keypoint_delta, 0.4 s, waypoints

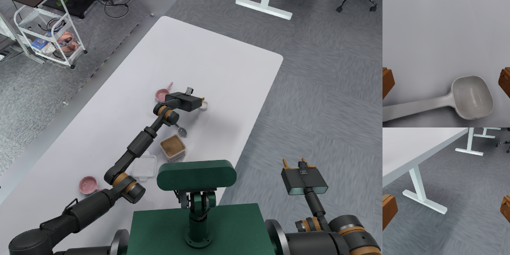R 424 1014 420, -6 34 94, 100 3 5, 72. L 18 1033 762, 54 56 63, 83 -26 -49, 72. Camera 1094, 0 87 50, 100 0 0

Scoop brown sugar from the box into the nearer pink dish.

R500500500500500500500500500 L499525503499501501499500501
